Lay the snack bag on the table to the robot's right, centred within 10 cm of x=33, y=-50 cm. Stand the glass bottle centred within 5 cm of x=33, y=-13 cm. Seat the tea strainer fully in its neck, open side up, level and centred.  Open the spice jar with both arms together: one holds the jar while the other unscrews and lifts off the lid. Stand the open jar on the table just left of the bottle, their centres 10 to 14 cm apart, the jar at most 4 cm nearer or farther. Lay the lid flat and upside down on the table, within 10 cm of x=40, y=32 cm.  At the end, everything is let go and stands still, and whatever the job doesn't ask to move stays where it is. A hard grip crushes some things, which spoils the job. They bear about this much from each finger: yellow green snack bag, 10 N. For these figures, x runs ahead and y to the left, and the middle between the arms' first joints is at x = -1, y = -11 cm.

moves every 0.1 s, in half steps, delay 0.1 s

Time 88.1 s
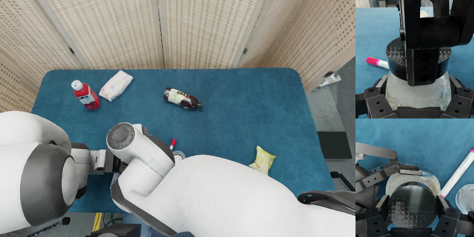C567 R469695286501600501598499519060e541561228 L470707287593536502502500400067e438571253

R497470499 L502512496
R503472498 L502512496
R512478493494496499490 L502512496
R519486488493496497490 L502512496
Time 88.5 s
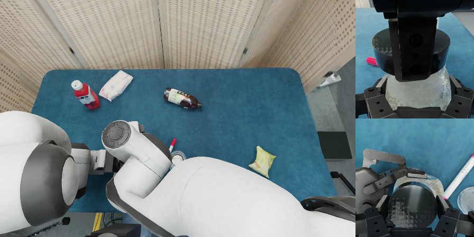C567 R466691288499600503598501519060e541560226 L470707287593536502502500400067e438571253

R520492487493496497490 L502512496
R522496486492496495490 L502512496
R522498486492496495490 L502512496
R522498486492496495490 L502512496
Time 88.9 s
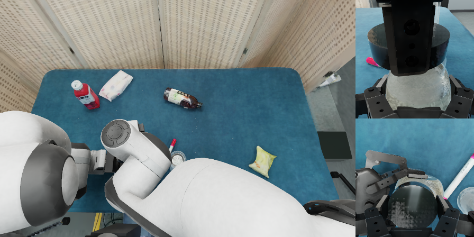C567 R466690288499600503598501519060e541560225 L470707287593536502502500400067e438571253

R520498487493496497490 L502512496
R517496489494496499490 L502512496
R512498493 L501512497
R510500494 L501512497
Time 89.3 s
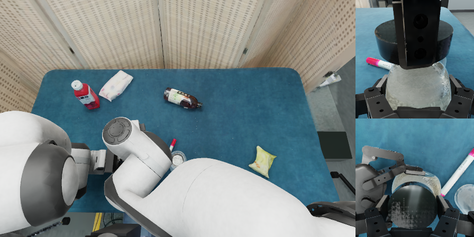C567 R468690287499600500598501520060e542560225 L470707287593536502502500400067e438571253

R506502494 L501512497
R504502495 L501512497
L501512497
L501512497
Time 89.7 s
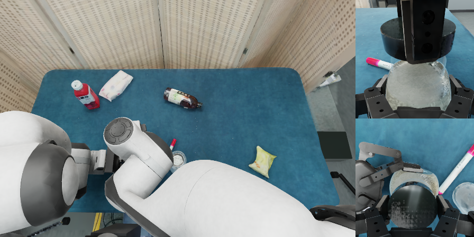C567 R469690286500600500598500521060e542559224 L470707287593536502502500400067e438571253

L501512497
L501512497
L501512497
L501512497
L501512497
L501512497
L501512497
L501512497
L501512497
L501512497
L501512497
L501512497
R495476508496498509490 L501512497500502500518
R497452514493498516490 L501512497500502500518
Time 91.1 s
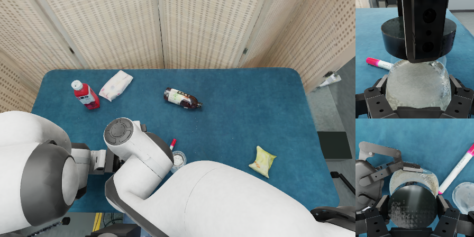C567 R469690286499600499598501521060e543559223 L470707287593536502502500400067e438572254

R496426524490496522490 L501512497500502500518
R495408529491494527490 L502510499498502501512
R494404525488492526490 L500504504
R488414519484490531490 L476484510
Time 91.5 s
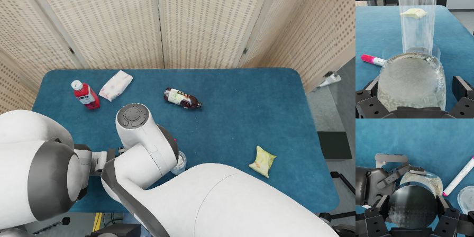C567 R467679291484599495596517521060e545558219 L471709285593537500501500400085e439573255

R482424516480488536490 L451468509
R477442517479488539490 L426456506
R477454517479486539490 L410442500
R479468511481488531490 L423438498499498494500
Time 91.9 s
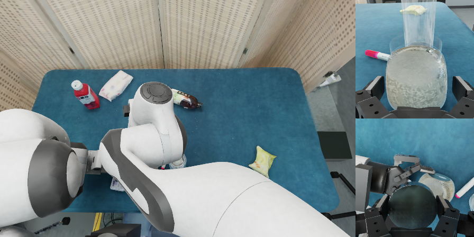C567 R465670294467594488591535523060e546557215 L465709286592538500500501400085e437573255

R474472511481488531490 L427428503499496494500
R467474511479488534490 L429422504496498493500
R467480511480488532490 L443426503497498495500
R468482513480488529490 L445416511497498495500
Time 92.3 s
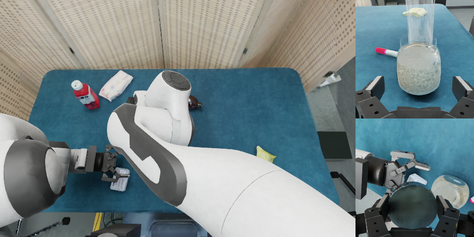C567 R463664296451585481582552524060e547557218 L452702287592538501501502400085e432570251

R467482516480488529490 L446408515497500495500
R465480515480488532490 L445400518495500496500
R470484512483490525490 L455414514495500496500
R472484513483490525490 L455410514495498496500
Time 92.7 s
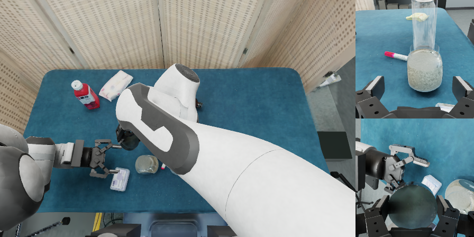C567 R460662298442578475574563523060e548558222 L445694290593538501501502400085e429567246

R470482512482488528490 L454408513495498496500
R468478513481488531490 L447402514495500496500
R472484513484490527490 L456414509495500496500
R474484514484490527490 L454412510
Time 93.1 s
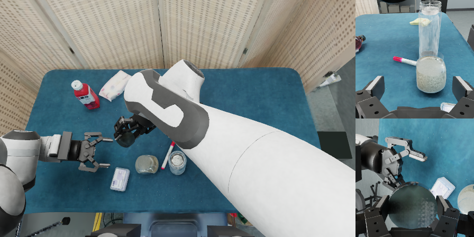C567 R457659300434568469565573521060e548559227 L439685294593538502501502400085e426564241

R471482514482488528490 L454408510495500496500
R469478515481488531490 L448402511495500496500
R472482513484488527490 L457416506
R471478518482488532490 L462410507497492492500
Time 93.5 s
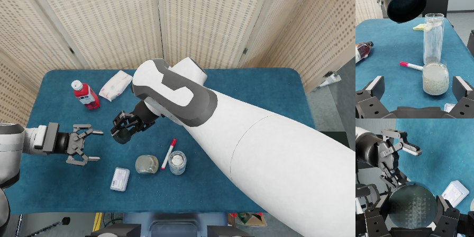C567 R454656302426557464554582518060e549562233 L431673299593537502501502400085e424562236

R465472520478486540490 L469404507497484488500
R470476516481488533490 L478420499497486488500
R469476522481486538490 L488422500500476481500
R465472524479486542490 L497424502503466475500
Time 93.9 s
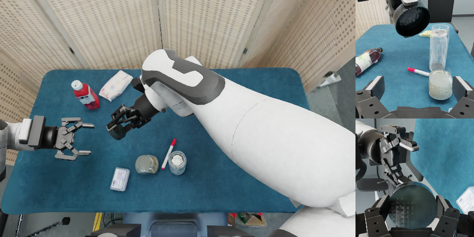C567 R451653304420544459542589515060e550565240 L428666302594534507506503400085e423560231

R459464525476484548490 L508424502503456467500
R457462529474484552490 L517422497505452464500
R456462532473484555490 L522422493507450462500
R457462534474484556490 L524422492507448462500
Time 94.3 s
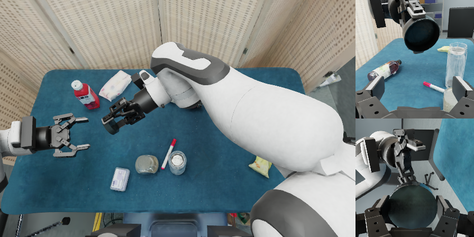C567 R446647308415520452519598507060e551572251 L428657306594520528528505404085e421558223

R468474525480486543490 L522432491504456469500
R480484517486488527490 L519442486503466475500
R489488509492490517490 L517448485503474479500
R494486501493492511490 L513454487503478482500
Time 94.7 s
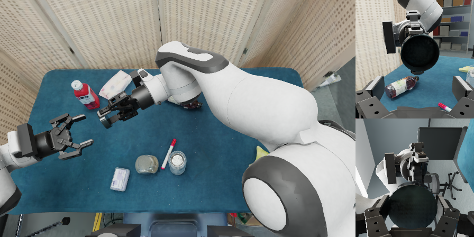C567 R443646311414505449505600501060e552579259 L430651307589509544544504410085e420556214

R495486496495492508490 L511458488501478483500
R496488493495492508490 L509464487499482484500
R497494495496494505490 L508470486499486487500e502498440
R499500498497494502490 L507474484498492489500
